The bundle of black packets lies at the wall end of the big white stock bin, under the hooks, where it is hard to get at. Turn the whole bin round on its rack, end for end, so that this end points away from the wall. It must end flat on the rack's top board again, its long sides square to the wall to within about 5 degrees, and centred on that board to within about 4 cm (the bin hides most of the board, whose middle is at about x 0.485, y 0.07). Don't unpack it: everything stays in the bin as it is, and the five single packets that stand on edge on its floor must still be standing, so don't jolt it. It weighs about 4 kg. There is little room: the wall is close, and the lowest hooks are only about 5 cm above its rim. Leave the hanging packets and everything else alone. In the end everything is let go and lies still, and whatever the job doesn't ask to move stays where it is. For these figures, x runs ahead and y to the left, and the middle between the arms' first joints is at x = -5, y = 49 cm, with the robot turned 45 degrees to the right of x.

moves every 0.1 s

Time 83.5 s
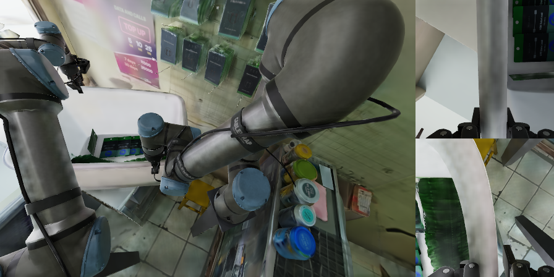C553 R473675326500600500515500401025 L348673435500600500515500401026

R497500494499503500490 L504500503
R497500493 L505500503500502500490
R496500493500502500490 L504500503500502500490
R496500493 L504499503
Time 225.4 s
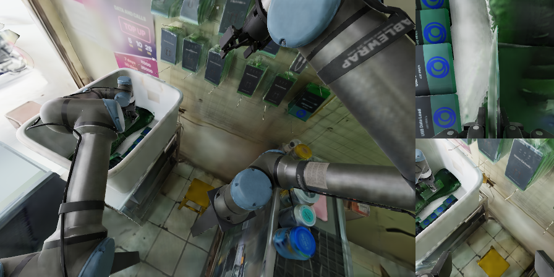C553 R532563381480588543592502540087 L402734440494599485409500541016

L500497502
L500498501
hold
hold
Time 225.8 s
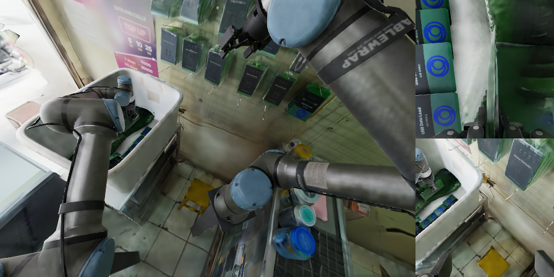C553 R532563381480588543592502540087 L402733440494599485409500541016

L500500500500500500518
L500500500500500500518
L500500500500500500517
hold
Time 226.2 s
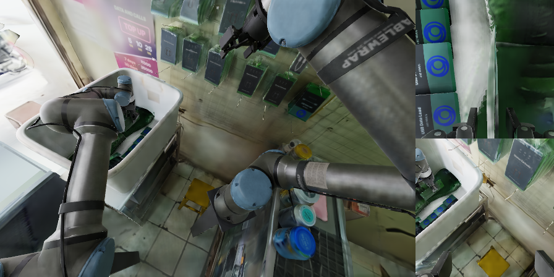C553 R532563381480588543592502540087 L402733440494599485409500541034

hold
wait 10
L500494500
L500488500
L500484500
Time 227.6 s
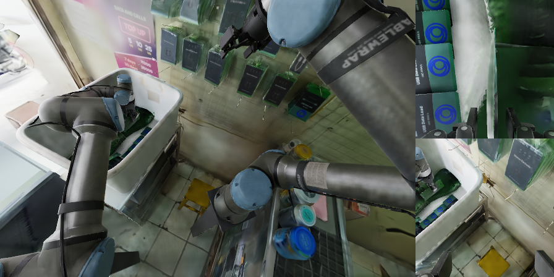C553 R532563381480588543592502540087 L402731440494599485409500541034

L500488500
L500488499
L500486499
L500483500
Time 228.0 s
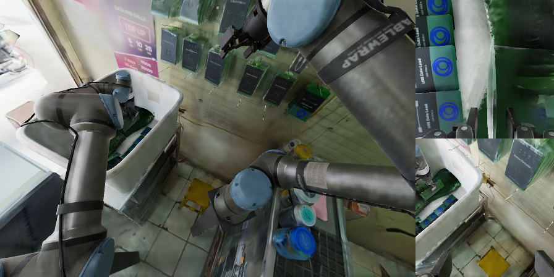C553 R532563381480588543592502540087 L402726440494599485409500541034

L500483500
L500484500
L500484500
L500486500
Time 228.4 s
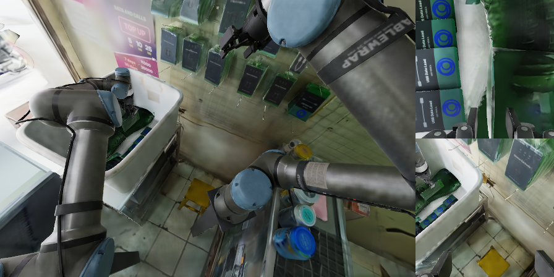C553 R532563381480588543592502540087 L402720440494599485409500541034

L500486500
L501485500
L501483500
L500487499
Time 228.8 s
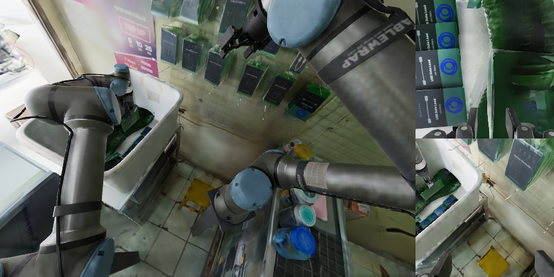C553 R532563381480588543592502540087 L402714440493599485409500541034

L500494500
hold
hold
hold
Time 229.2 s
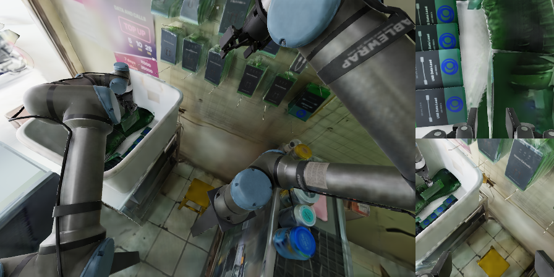C553 R532563381480588543592502540087 L402713440493599485409500541034

L505500498500503499482
L511498497500507499482
L511498497501507499483
L512496499501507499500
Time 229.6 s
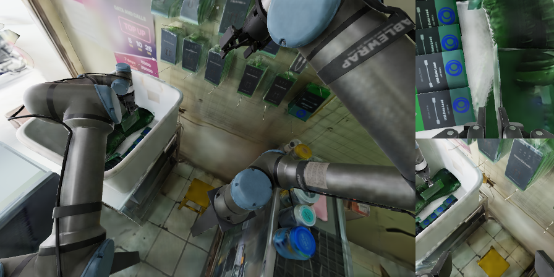C553 R532563381480588543592502540087 L405713439493599486412501547016

L512497498501508499500
L516496498501510499500
L516496497501510499500
L512496498500507499500
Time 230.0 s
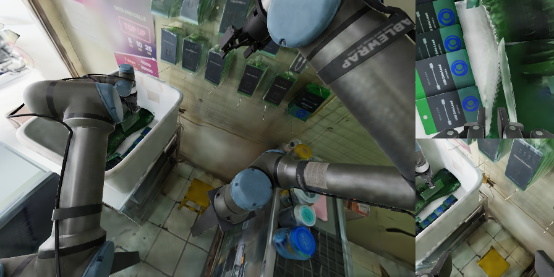C553 R532563381480588543592502540087 L410712438493599487417501556016

L512497498500507499500
L514498498501508499500
L517498498501510499500
L517498498501510499500
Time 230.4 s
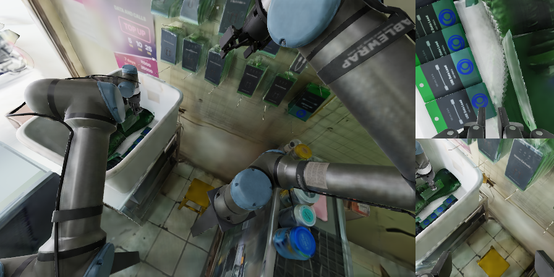C553 R532563381480588543592502540087 L415712437493599488424502565016

L512499499500508499500
L512500499501508499500
L513501499501508499500
L517502498501510499500
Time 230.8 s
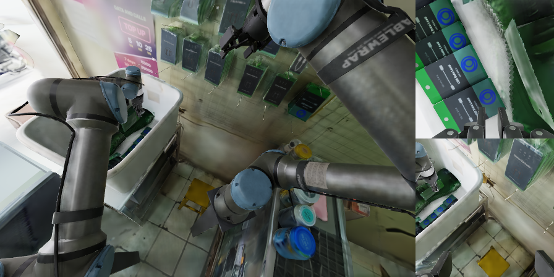C553 R532563381480588543592502540087 L420712437493599490431502573016

L517501499500510499500
L512500499500508499500
L512503499501507499500
L512506499501508499500
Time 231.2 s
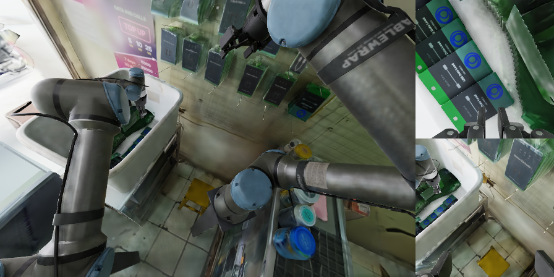C553 R532563381480588543592502540087 L425713436493599491439503579016

L515507500501510498500
L515507500500510498500
L511507499500507499500
L510510498500507499500
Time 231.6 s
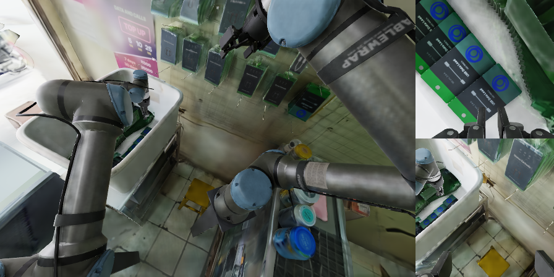C553 R532563381480588543592502540087 L429715436494599492449503586016

L509511499501508499500
L511515499500511499500
L512516498500511499500
L508512499500508499500
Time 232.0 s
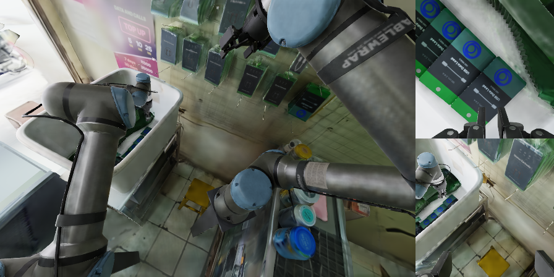C553 R532563381480588543592502540087 L433719436494600494460503591016

L506512499500507499500
L506515499500508499500
L508518500500510499500
L507517501501510499500
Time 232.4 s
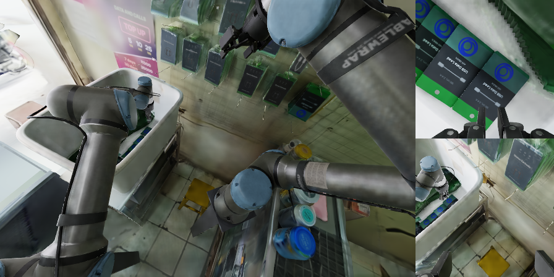C553 R532563381480588543592502540087 L435724436494600495470503595016

L505514500500507499500
L504513500500507499500
L504515499500508499500
L505518500501510499500
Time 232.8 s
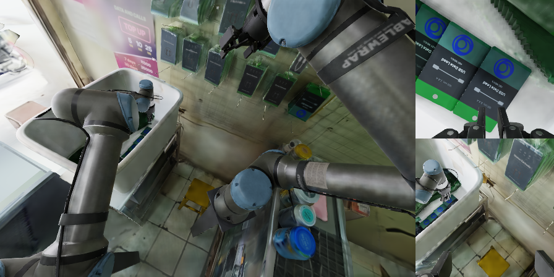C553 R532563381480588543592502540087 L436728436495600496479503598016

L505518501501510498500
L504515499500508499500
L503514500500508499500
L502515500500508499500
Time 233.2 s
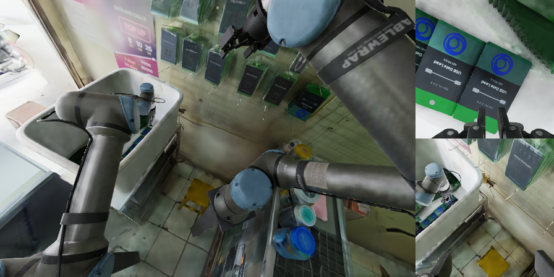C553 R532563381480588543592502540087 L438733436496600497490503599016

L502518501500510499500
L502518501500510499500
L501514500501507499500
L502514500501507499500
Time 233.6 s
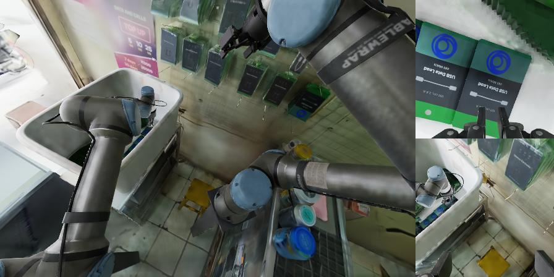C553 R532563381480588543592502540087 L438738437497600498501502600016

L501515500500508499500
L501517501500510499500
L501517499500509499500
L501515499500507499500
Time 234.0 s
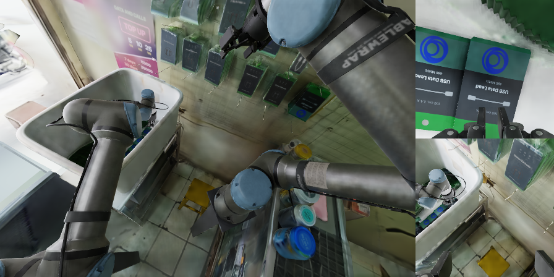C553 R532563381480588543592502540087 L439744437497600499512502599016

L500513500500507499500
L500512500500506499500
L499512500500506499500
L499511500500505499500
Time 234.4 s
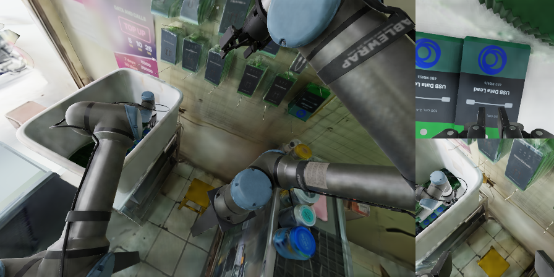C553 R532563381480588543592502540087 L439747437498600499520502598016

L499509500501505499500
L499508500500504499500
L499508499500503499500
L499508499500503500500
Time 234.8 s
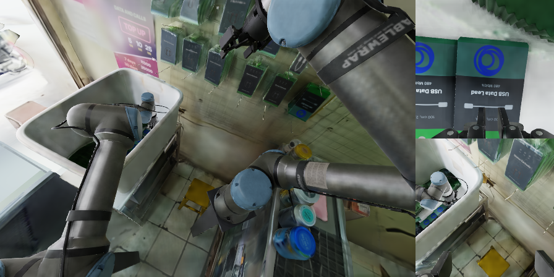C553 R532563381480588543592502540087 L439749437499600499525501597016

L499508499500503500500
L499508499500503500500
L500506499
L500505499500502499500
